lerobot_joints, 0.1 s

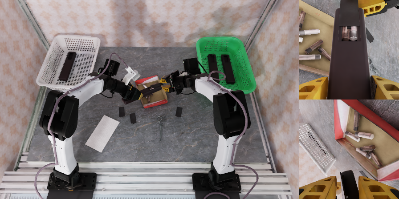R joints 14 114 77 -16 -40 76, 440 -83 101, 29 73 -62, -62 -35 -70, 21. L joints -17 113 79 -28 45 14, 380 29 110, 5 -78 -62, -73 -46 51, 47. Camera -140 -20 981, 49 0 -87, 1 -100 0
{"right_j1.pos": 13.8, "right_j2.pos": 113.8, "right_j3.pos": 76.7, "right_j4.pos": -16.0, "right_j5.pos": -39.7, "right_j6.pos": 75.8, "right_grip.pos": 22, "left_j1.pos": -16.7, "left_j2.pos": 113.3, "left_j3.pos": 79.3, "left_j4.pos": -27.5, "left_j5.pos": 45.4, "left_j6.pos": 14.1, "left_grip.pos": 48}

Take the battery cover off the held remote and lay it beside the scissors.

{"right_j1.pos": 14.2, "right_j2.pos": 113.8, "right_j3.pos": 77.0, "right_j4.pos": -16.0, "right_j5.pos": -39.3, "right_j6.pos": 76.6, "right_grip.pos": 0, "left_j1.pos": -16.7, "left_j2.pos": 113.3, "left_j3.pos": 79.3, "left_j4.pos": -27.5, "left_j5.pos": 45.4, "left_j6.pos": 14.0, "left_grip.pos": 1}
